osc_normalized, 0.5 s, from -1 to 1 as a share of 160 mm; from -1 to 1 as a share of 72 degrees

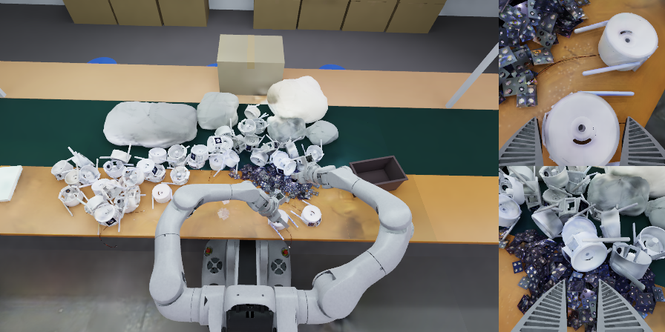R 659 -247 175, 54 20 -82, 35 -94 0, 44. L 466 -160 41, 14 -37 -92, -77 -62 13, 118. Camera -92 16 1373, 55 -1 -83, 1 -100 2

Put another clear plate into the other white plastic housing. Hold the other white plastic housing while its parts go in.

[-0.001, -0.001, -0.002, 0.000, 0.000, 0.000, 0.26, -0.033, 0.116, 0.262, 0.000, 0.000, 0.000, -1.00]
